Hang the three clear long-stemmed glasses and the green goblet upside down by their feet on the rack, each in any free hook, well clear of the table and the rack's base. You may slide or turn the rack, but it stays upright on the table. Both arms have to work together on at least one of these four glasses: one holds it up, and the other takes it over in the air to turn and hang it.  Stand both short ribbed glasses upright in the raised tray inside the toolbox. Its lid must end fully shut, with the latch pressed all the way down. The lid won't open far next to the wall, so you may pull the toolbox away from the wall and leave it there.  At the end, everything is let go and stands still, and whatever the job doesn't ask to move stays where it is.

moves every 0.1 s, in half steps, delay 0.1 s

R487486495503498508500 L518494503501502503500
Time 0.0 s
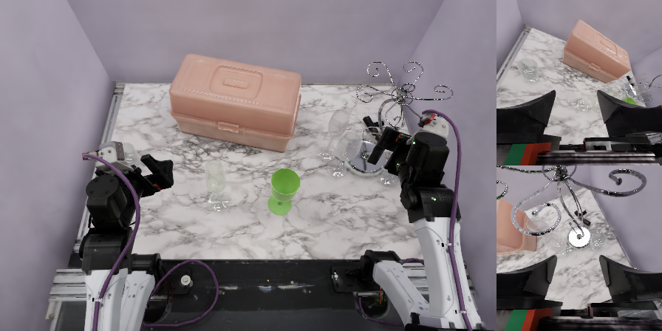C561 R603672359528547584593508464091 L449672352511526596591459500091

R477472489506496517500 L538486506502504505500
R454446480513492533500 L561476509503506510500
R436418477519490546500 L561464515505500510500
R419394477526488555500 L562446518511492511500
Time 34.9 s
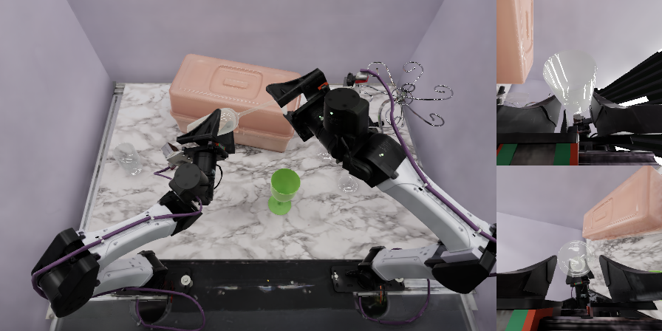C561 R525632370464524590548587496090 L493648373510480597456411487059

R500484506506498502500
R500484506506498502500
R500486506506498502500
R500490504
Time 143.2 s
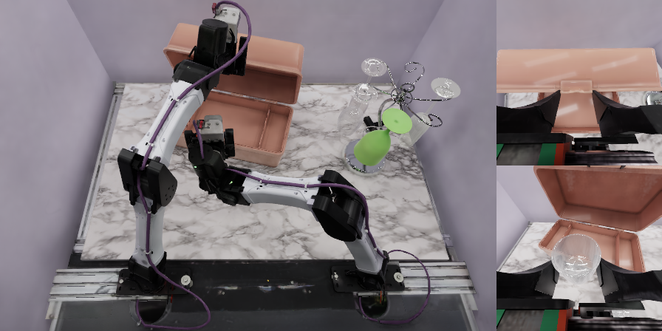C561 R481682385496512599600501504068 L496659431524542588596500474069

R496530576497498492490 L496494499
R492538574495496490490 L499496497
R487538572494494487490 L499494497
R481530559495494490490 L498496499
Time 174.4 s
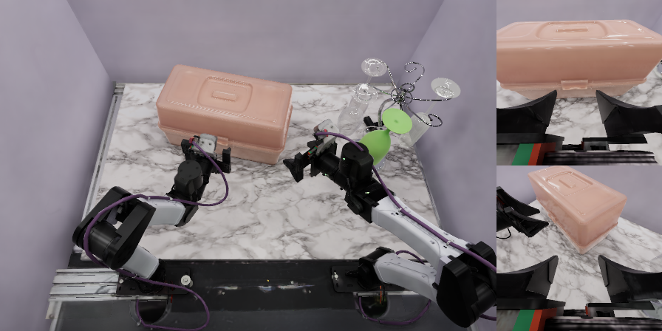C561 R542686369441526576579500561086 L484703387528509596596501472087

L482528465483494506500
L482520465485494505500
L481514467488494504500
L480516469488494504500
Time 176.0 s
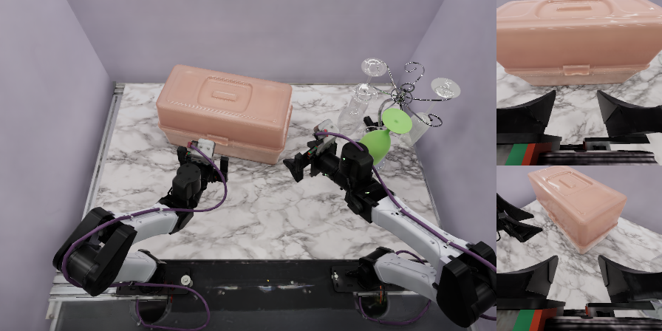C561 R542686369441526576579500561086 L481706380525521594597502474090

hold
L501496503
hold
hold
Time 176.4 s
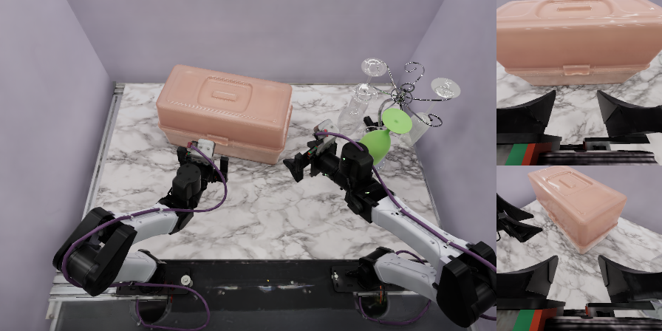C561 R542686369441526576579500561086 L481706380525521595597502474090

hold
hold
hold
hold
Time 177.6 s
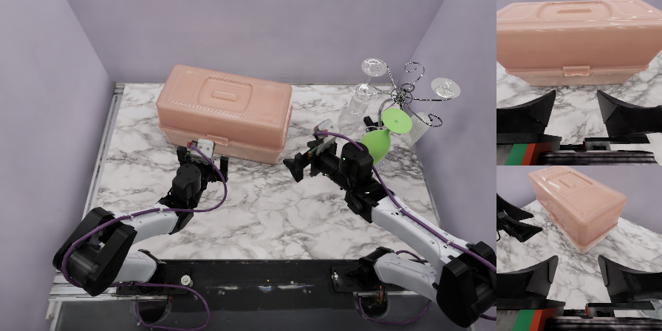C561 R542686369441526576579500561086 L481706380525520595597501474090

hold
hold
hold
hold
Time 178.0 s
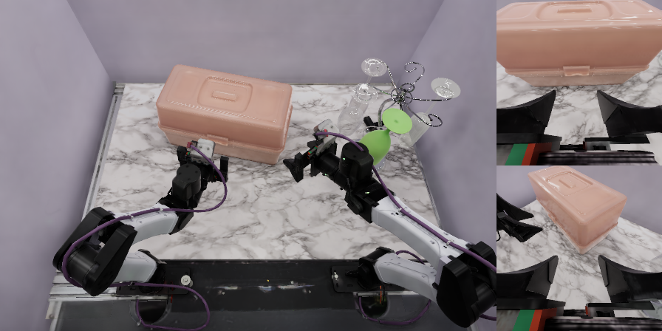C561 R542686369441526576579500561086 L481706380525520595597501474090

done
